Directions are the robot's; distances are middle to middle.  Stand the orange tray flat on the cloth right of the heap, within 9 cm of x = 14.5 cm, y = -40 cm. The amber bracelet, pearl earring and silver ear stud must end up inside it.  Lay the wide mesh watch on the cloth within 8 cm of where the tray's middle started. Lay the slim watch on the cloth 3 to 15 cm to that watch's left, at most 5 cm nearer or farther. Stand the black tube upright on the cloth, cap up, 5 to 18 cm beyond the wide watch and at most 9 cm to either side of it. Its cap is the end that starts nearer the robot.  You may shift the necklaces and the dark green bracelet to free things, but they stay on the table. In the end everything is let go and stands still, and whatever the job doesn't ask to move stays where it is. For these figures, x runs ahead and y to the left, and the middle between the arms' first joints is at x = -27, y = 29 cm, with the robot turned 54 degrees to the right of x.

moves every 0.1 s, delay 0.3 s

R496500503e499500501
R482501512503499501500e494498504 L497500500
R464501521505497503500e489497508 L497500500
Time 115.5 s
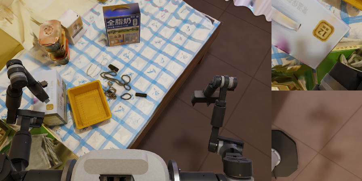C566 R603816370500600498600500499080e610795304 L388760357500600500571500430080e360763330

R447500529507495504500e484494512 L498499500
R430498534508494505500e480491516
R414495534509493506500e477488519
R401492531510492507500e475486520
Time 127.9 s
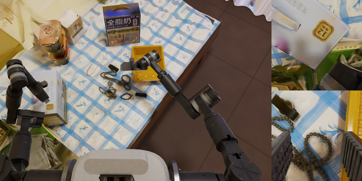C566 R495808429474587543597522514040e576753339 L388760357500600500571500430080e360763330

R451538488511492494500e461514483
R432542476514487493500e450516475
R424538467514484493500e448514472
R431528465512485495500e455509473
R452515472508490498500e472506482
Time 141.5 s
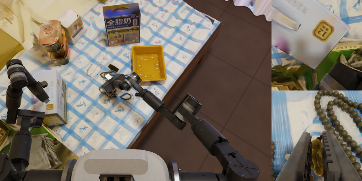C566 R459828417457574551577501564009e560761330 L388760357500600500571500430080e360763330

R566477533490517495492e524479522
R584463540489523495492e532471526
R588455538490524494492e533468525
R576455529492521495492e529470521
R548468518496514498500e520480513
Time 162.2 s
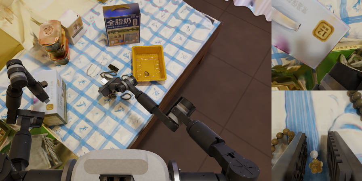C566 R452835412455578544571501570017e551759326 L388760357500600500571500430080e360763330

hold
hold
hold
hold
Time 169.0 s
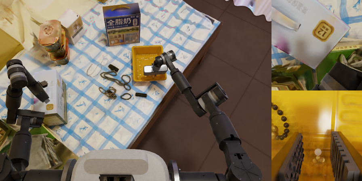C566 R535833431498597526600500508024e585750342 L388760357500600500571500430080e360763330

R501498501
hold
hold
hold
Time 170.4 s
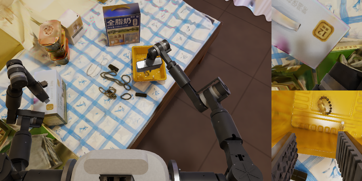C566 R523807423496598522598499522032e584743345 L388760357500600500571500430080e360763330

R452532454495479496500e473517490
R418552416491464495500e453529479
R403554393490458495500e442533471
R412542395491461497500e445528469
R441523426494474500500e463517477
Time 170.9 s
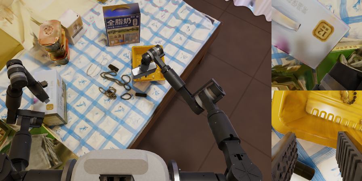C566 R511816411497599516591496542032e578747342 L388760357500600500571500430080e360763330

R474508468497490500500e485507490
R495502494
hold
hold
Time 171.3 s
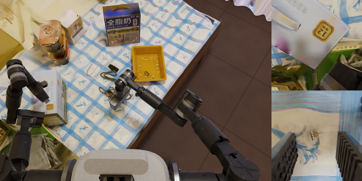C566 R480830375495600504561500579032e560757332 L388760357500600500571500430080e360763330

hold
R500500500500501501500e501501500
R500500500500505500500e501501500
R500501500500509500500e499500500
R500501500499513500500e499500500
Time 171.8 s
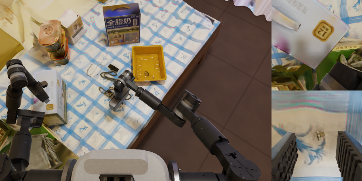C566 R480830375496600503561500580032e559757331 L388760357500600500571500430080e360763330

R501501501499517500500e498499500
R499501501499521501500e498499500
R500502501499523500500e497499499
R501502501499524500500e496498499
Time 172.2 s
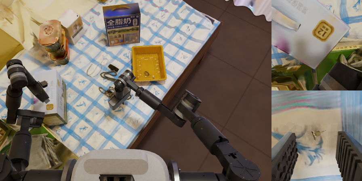C566 R481831375497600503573500568032e559757332 L388760357500600500571500430080e360763330

R500502501498525500500e496498499
R501502502498526500500e495498499
R499502501499527500500e496498499
R500502501499526499500e496498500
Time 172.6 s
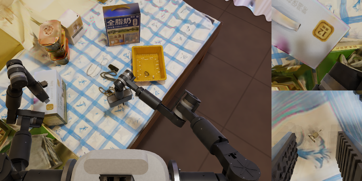C566 R482832375498600502593501537032e558757331 L388760357500600500571500430080e360763330

R500502500499524499500e497498499
R500502500499523500500e498499500
R500501500500521500500e499500500
R500501500500518500500e498499500
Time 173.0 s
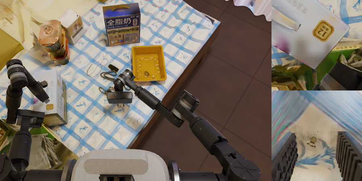C566 R482833375500600501600500496032e556756331 L388760357500600500571500430080e360763330

R500501500499514500500e498499500
R500501501500510500500e498499499
R499500500500506500500e499500500
Re499500500
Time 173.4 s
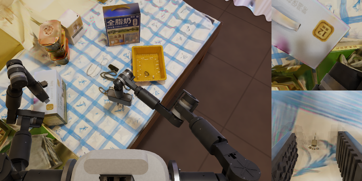C566 R482834375500600500594500466032e555755331 L388760357500600500571500430080e360763330

hold
hold
hold
hold
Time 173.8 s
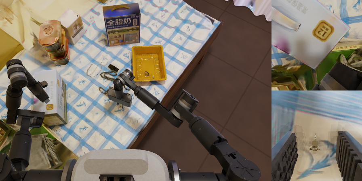C566 R482834375501600500591499459032e555755331 L388760357500600500571500430080e360763330

R499501499500500500495
R499502499500500500495
R499502498500500500495
R498502498
R498502499
R498501499
R499502499
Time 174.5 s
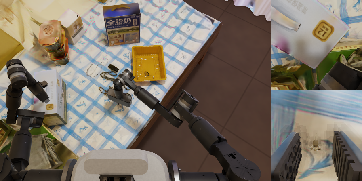C566 R482834375501600500591499459026e554755331 L388760357500600500571500430080e360763330

R500502500
R500502500
R500503500
R500503500
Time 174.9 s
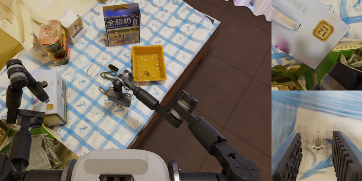C566 R481835375501600500591499459025e554755330 L388760357500600500571500430080e360763330

R500502499
R500502499
R500502500
R500502500
